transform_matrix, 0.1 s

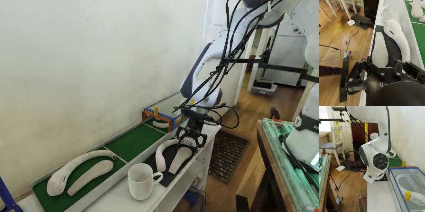R 408 -10 20, 13 65 -75, 99 -14 6, 77. Camera 318 571 514, 33 -85 -42, -93 -36 0
matrix: 0.065 0.989 0.135 0.408 0.748 -0.137 0.650 -0.010 0.661 0.058 -0.748 0.020; gripper: 0.077

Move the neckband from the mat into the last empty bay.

matrix: 0.065 0.989 0.134 0.403 0.746 -0.137 0.652 -0.011 0.663 0.057 -0.746 0.035
